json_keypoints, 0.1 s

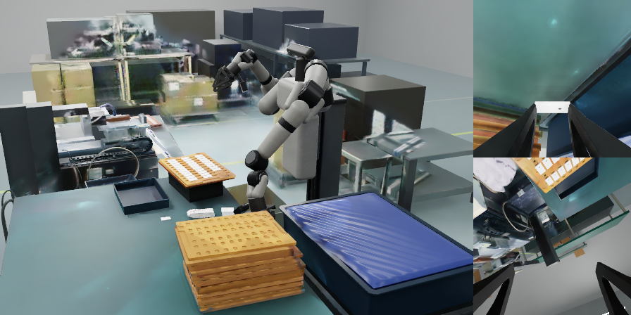R 278 -253 404, 76 3 -65, 31 86 40, 89. L 330 434 39, -14 31 -94, -90 -43 0, 33. Camera 923 1758 846, -33 -88 -34, -94 35 0
{"right": {"points": [186.8, -256.8, 481.5, 261.3, -300.5, 382.1, 294.8, -206.4, 425.3]}, "left": {"points": [347.3, 397.8, 152.3, 305.9, 423.0, 39.4, 354.2, 445.9, 39.4]}}

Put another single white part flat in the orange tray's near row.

{"left": {"points": [347.2, 396.5, 156.6, 306.7, 421.8, 43.6, 352.3, 443.7, 43.5]}}
